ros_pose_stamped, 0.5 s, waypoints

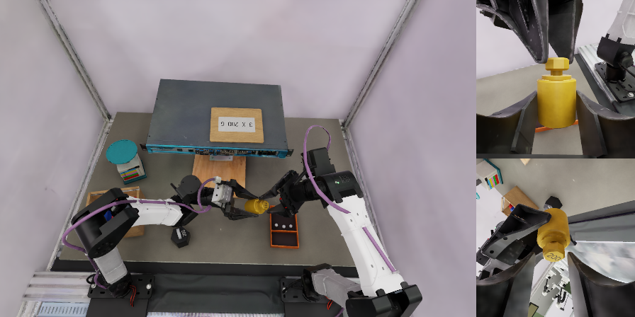R 192 -145 264, 25 54 -80, -61 -55 -56, 42. L 198 -111 223, -18 -98 13, -97 15 -17, 46. Camera -140 -46 964, 57 -1 -82, 2 -100 3
right_pose: {position: {x: 0.1919, y: -0.1449, z: 0.2640}, orientation: {x: -0.881, y: 0.355, z: -0.018, w: 0.313}}
right_gripper: {position: 0.0421}
left_pose: {position: {x: 0.1982, y: -0.1108, z: 0.2231}, orientation: {x: 0.378, y: -0.542, z: 0.529, w: 0.533}}
left_gripper: {position: 0.0459}

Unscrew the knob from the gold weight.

right_pose: {position: {x: 0.1941, y: -0.1430, z: 0.2545}, orientation: {x: -0.880, y: 0.360, z: -0.016, w: 0.308}}
right_gripper: {position: 0.0423}
left_pose: {position: {x: 0.1982, y: -0.1108, z: 0.2231}, orientation: {x: 0.378, y: -0.541, z: 0.528, w: 0.534}}
left_gripper: {position: 0.0000}
